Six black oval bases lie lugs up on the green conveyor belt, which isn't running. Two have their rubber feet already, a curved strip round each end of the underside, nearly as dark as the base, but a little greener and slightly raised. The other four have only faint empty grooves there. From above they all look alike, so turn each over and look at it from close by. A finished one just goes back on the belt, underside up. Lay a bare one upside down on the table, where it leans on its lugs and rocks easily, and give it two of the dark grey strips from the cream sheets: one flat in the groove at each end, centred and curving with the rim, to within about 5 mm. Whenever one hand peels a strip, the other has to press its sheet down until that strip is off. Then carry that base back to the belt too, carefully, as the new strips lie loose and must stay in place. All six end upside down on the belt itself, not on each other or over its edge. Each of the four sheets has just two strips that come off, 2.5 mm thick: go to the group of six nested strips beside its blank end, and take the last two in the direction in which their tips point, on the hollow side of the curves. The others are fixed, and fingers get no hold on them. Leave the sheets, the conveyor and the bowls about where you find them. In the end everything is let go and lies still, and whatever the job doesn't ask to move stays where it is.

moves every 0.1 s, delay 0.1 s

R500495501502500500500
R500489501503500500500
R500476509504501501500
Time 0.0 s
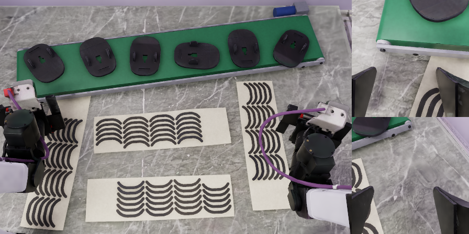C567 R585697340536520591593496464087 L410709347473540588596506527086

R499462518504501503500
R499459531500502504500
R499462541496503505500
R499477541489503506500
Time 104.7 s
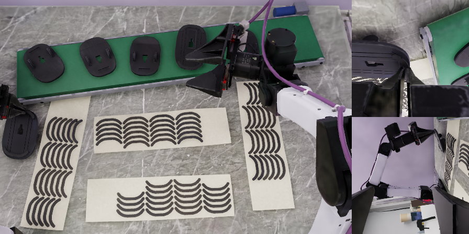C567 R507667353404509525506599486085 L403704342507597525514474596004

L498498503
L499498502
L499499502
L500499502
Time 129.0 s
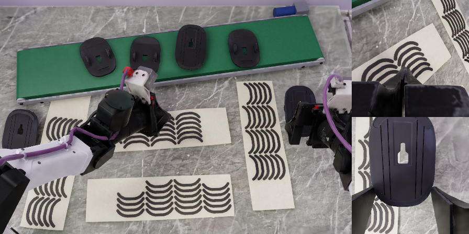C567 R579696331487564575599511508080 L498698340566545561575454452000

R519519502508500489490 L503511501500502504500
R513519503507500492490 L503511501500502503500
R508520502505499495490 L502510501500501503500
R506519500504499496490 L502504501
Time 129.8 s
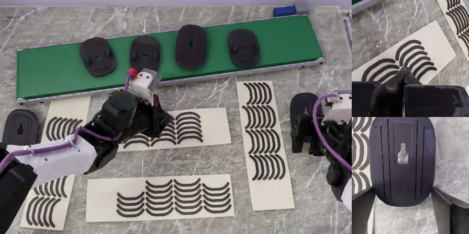C567 R585705332494560580600500507080 L499701340565546560576457451000

R501516495
R501513496
R501510497
R501509497
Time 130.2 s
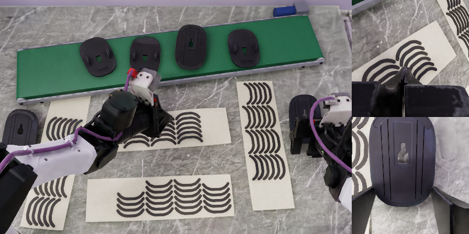C567 R585708332494560580600500508080 L499701340565546560576457451000

R500508496
R500508495
R500507494
R500506494
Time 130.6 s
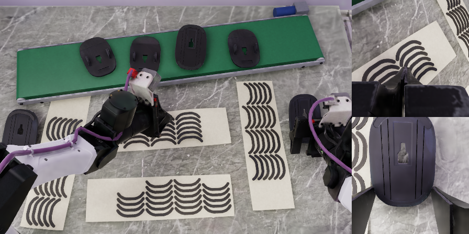C567 R585708333494559581600499508080 L499701340565546560576457451000

R500507494
R500507494
R500506495
R500503498
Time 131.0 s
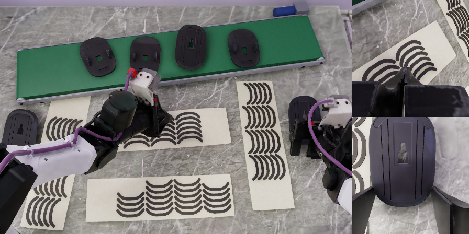C567 R585710331495559580600499507080 L499701340565546560576457451000

hold
hold
hold
hold
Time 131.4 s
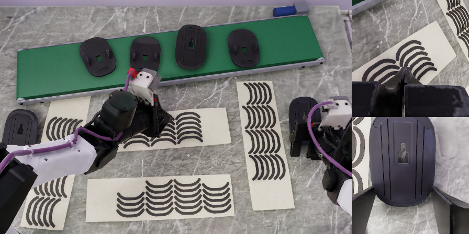C567 R586710331495559581600498508080 L499701340565546560576457451000

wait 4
R499503498498501500490
R499505498497501501490
R499510496496501501490
R499514495494501502490
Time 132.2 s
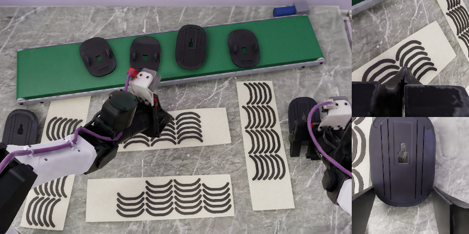C567 R585710331494559580600499508080 L499701340565546560576457451000

R498514495494501502490
R498512495495501501490
R498511494495501501508
R498511493494501502500
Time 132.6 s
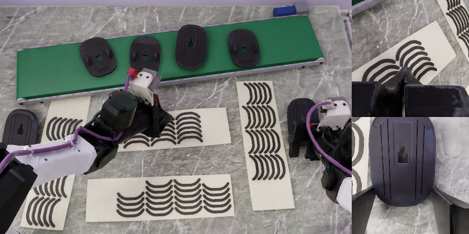C567 R585712331494560580600499508080 L499701340565546560576457451000

R498511492494501502514
R498511492494501502506
R498511492494501502505
R498507493495501501500
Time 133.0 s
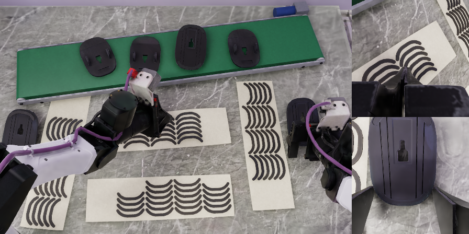C567 R585713331493561579600500509085 L499701340565546560576457451000

R499502495497501501500
R499498496498501500500
R500487499502501499500
R501477502506501498500
R503463506510501497500
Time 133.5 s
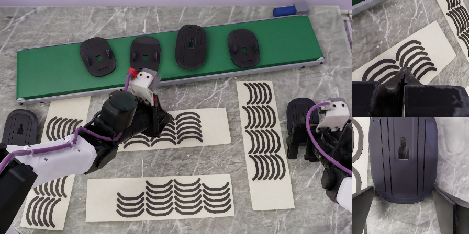C567 R585712330493561579600500509085 L499701340565546560576457451000

R503453509513501496500
R502446509512501496500
R502439509512501497500
R497441509507505499500
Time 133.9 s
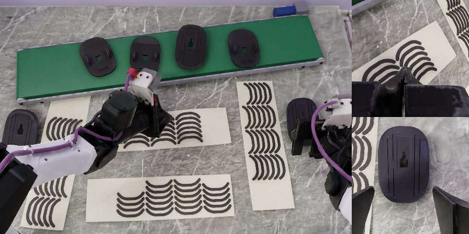C567 R585701331495553585600496508085 L499701340565546560576457451000

R492446508504509502500
R481465503496514506500
R475481499490519510500
R475491496486524512500
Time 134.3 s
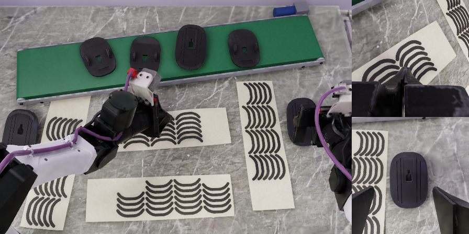C567 R581687334498549587600497504085 L499701340565546560576457451000

R477493496486528512500
R479495496486530512500
R479497496486531512500
R479497496486532512460
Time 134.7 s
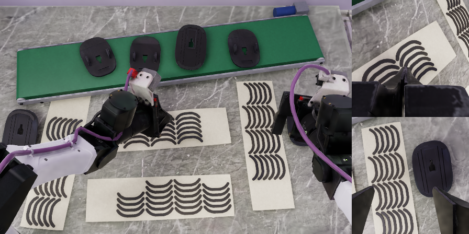C567 R569687334506562578599508487085 L499701340565546560576457451000

R479496496487532512460
R478496495487531511460
R478497494488531511467
R477497494488530511471
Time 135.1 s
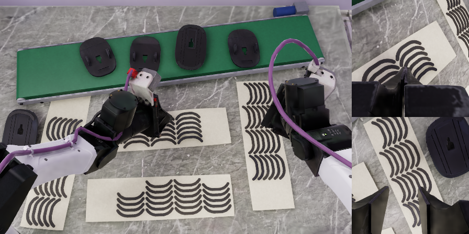C567 R560688333514575565591515462036 L499701340565546560576457451000

R476498493488530510485
R475499493487530510500
R474499493487529510500
R474500492487529510500
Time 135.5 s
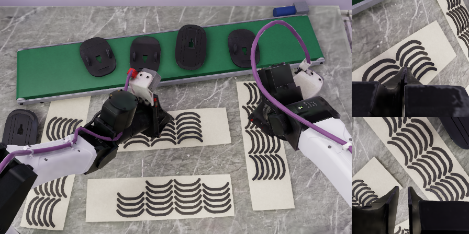C567 R550689333518585549577519439014 L499701340565546560576457451000

R473500490487528510500
R470500489486527511500
R468501489486526511500
R467502489485526512500
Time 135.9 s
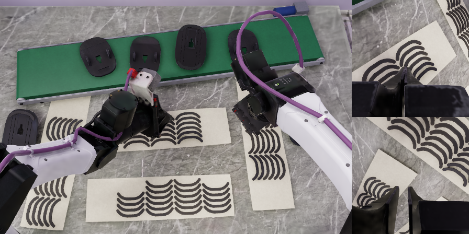C567 R541691333518592534558518420014 L499701340565546560576457451000

R466503488484525512500
R466504487484525512500
R465504487484525511500
R465506487485524511500
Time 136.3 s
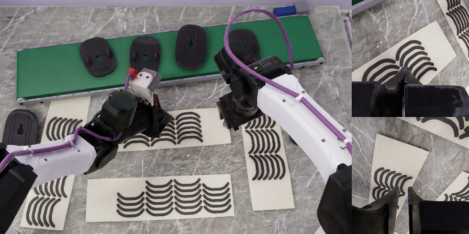C567 R531694333511598517536512408014 L499701340565546560576457451000

R465508488485523510500
R475504489489517507500
R479505491492512505500
R482505492494509503500
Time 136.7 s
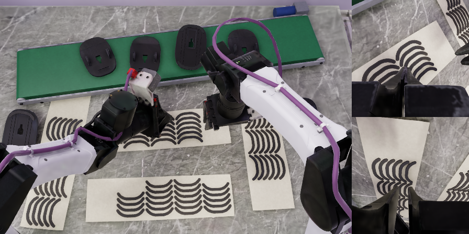C567 R522699332503600504517504401014 L499701340565546560576457451000

R483506493495506502500
R485506495496505501500
R486505497498503500500
R488502499
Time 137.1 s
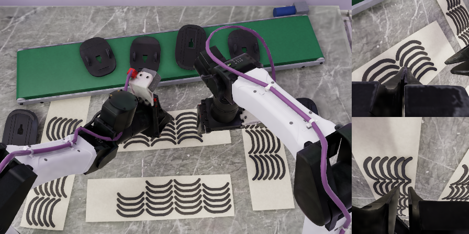C567 R518702330500600499511499401014 L499701340565546560576457451000

R489502499
R490502499
R491502499
R492502499
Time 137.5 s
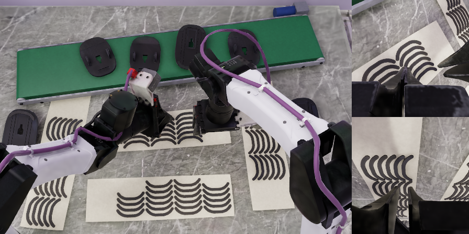C567 R516704330500600499510499400014 L499701340565546560576457451000

R492502498
R494501498
R495499498
R497497498
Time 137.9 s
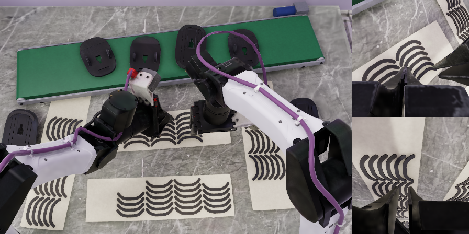C567 R514705330499600499510499400014 L499701340565546560576457451000

R497497497
R497497497
R497497497
R498497498
R500497499
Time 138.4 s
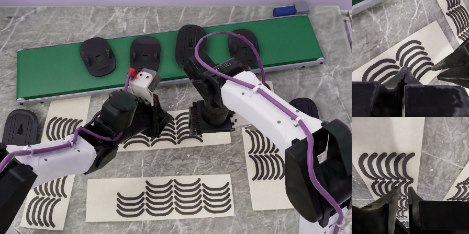C567 R513705330499600499510499400014 L499701340565546560576457451000

R502498499
R504500498
R503501498
R503501499
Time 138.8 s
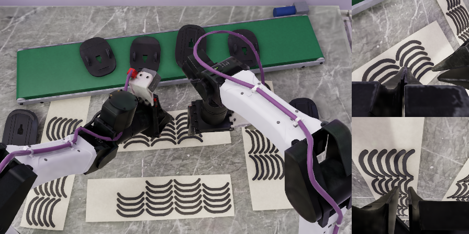C567 R513705330500600499509499400014 L499701340565546560576457451000

R502501500
hold
hold
hold
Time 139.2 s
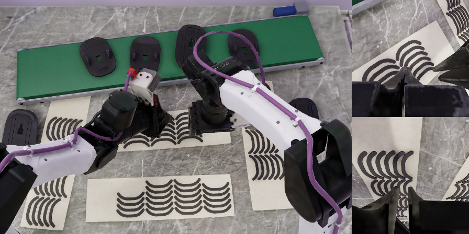C567 R513705330500600499509498400014 L499701340565546560576457451000

hold
R500502500501500501500 L501502500
R501504500 L502503500499500501500
R501509500502500501500 L504508500498500501500
R501514500 L506514500497500502500
R501518500 L509521499496500503500
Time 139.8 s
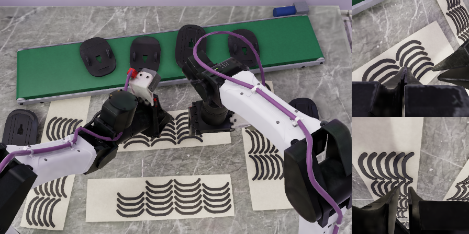C567 R514706330501600499509499400014 L499701340565546560576457451000

R500518501503500502500 L513528499494500505500
R500518502503500502500 L513530499494500505500
R500517501 L513526501494500504500
R499511503 L509518502496500503500
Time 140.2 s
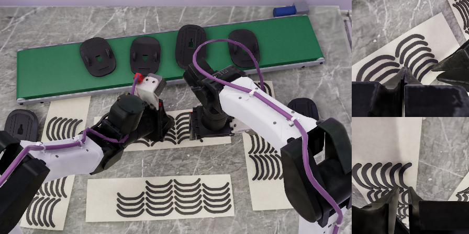C567 R514711329501600499509499400014 L501707338564551558577458452000

R499509503 L506517502496500503500
R499508502 L504517500496500503500
R500508500 L504516500496500503500
R501508499 L503517499496500503500
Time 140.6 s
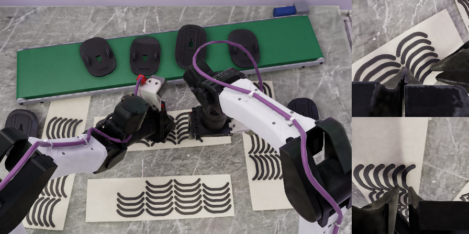C567 R513712330499600502509502400014 L501710338563553557578458453000

R501507498 L503516499496500503500
R502506498 L503517498496500503500
R502506498 L502518497496500503500
R501505499 L501519497496500503500
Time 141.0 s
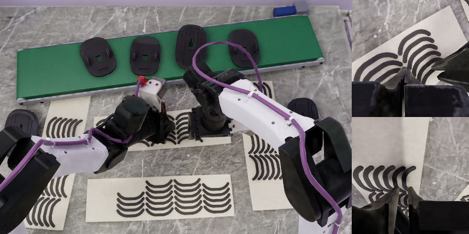C567 R514713330499600501509502400014 L501711338562554557578458454000

R500502500 L501518497496500503500
L501517497496500503500
L501517497496500503500
L501517497496500503500
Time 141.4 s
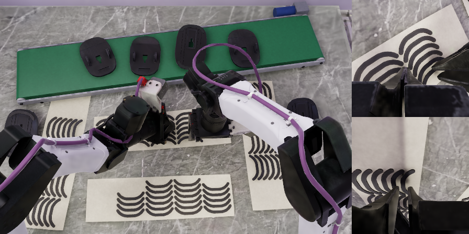C567 R514713330499600502509502400014 L501712338562554556578458454000

L501517497496500503500
L501517497496500503500
L501517497496500503500
L501517497496500503500
L501517496496500503500
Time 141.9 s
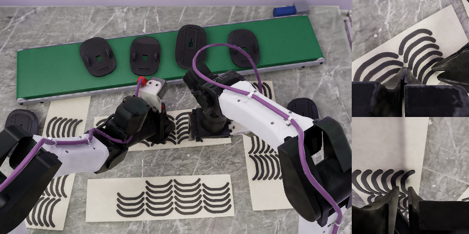C567 R514714330499600502509502400014 L501712338562554557578458454000

L501517496496500504500
L500517496496500504500
R501502499499500499500 L500517496496500504500
R502503498498500499500 L500517496496501504500
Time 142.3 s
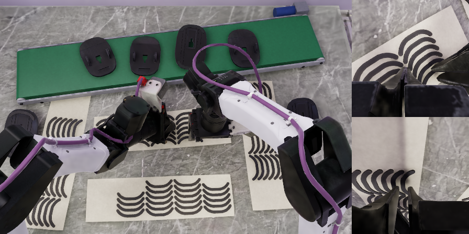C567 R514714330499600502509502400014 L501712339562554557578458454000

R502506497497500499500 L499516495496501504500
R503508496497500498500 L499516495496501504500
R502507497497500498500 L498516494496501504500
R502506497497500499500 L498516493495501504500
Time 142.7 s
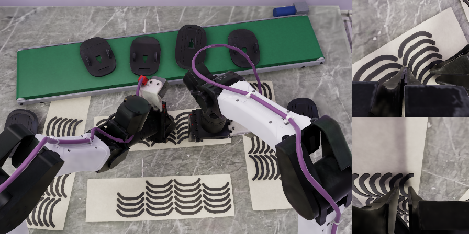C567 R514715329500600500509500400014 L502712339562554557578458454000

R502506497497500499500 L498516493495501504500
R502504497 L498516493496501504500
R502504498 L498516493496501504500
R502504498 L497516493495501504500
R502504498 L497516493495501504500
R502503497 L498516493496501504500
R502504497 L498516493496501504500
R502503497 L497516493495501504500
R501503497 L498516493495501504500
R501503497 L498516493495501504500
R501503497 L498516493496501504500
R501504497 L497516493496501504500
R501504497498500499495 L497516493496501504500
R501504497498500499495 L497516493495501504500
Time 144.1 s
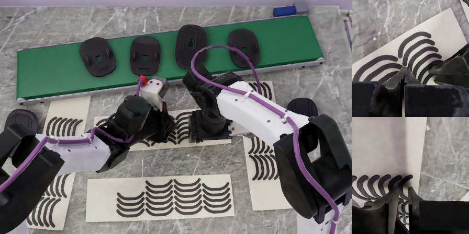C567 R514716329501600500509500400014 L502712339562554557578458454000

R501504497498500499486 L497516493495501504500
R501504498499500499489 L498516493495501504500
R501504497498500499494 L497516493496501504500
R502504496 L497516493495501504500
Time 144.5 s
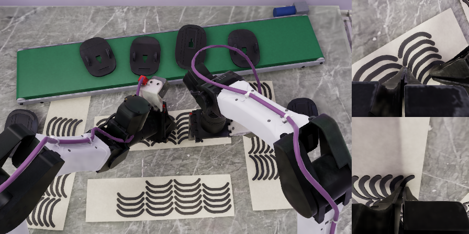C567 R514716330500600500509500400004 L502712339562553557578458454000

R502504496 L497516493495501504500
R502504496 L497516493495501504500
R502504496 L497516493495501504500
R502504496 L497516493496501504500
R502504496 L497516493496501504500
R502504496 L497516493495501504500
R502504496 L497516493495501504500
R502504496 L497516493495501504500
R502504496 L497516493496501504500
R502504496 L497516493495501504500
R502502496 L497516493495501504500
R501501497499499499496 L497516493495501504500
R501497498500499500496 L497516493495501504500
R500492499501500500496 L497516493496501504500
R499486500502500501496 L497516493496501504500
R498480501504499503496 L497516493495501504500
R497471503506499504496 L497516493495501504500
R497462504508499505496 L497516493496501504500
R502449507510500505496 L497516493496501504500
R508439509512500506496 L497516493495501504500
R524437515513499505496 L497516493495501504500
